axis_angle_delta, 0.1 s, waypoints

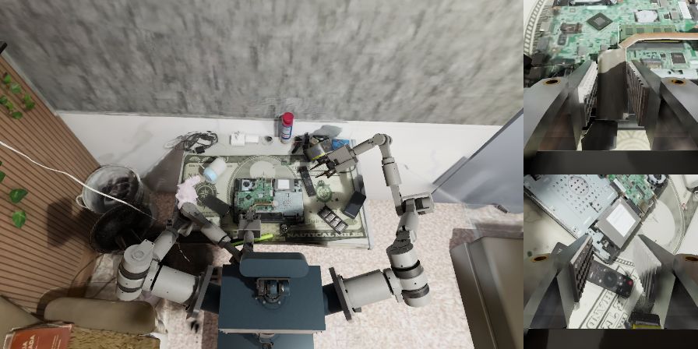R 550 -222 164, -2 65 -76, 72 54 44, 33. L 383 81 49, 75 1 -66, 1 -100 0, 25. Camera -162 29 1341, 51 0 -86, 2 -100 1

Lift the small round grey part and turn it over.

right position: 0.0 0.0 0.0; rotation: -0.01 0.78 -0.63 0.9; gripper: 3.6
left position: 0.0 -0.1 1.7; rotation: 0.80 -0.41 -0.44 0.2; gripper: 2.0
